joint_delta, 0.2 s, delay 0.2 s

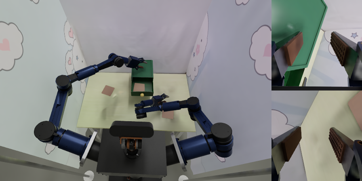R joints 161 -96 70 41 -116 43, 451 -245 120, 46 -70 -55, -49 32 -81, 46. L joints -6 74 -52 -118 33 -72, 679 -48 286, 38 -66 -64, 32 -56 77, 45. Camera -187 -29 1282, 52 3 -85, 4 -100 -1

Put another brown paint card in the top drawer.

R503486420643515700499 L500500500500500500501
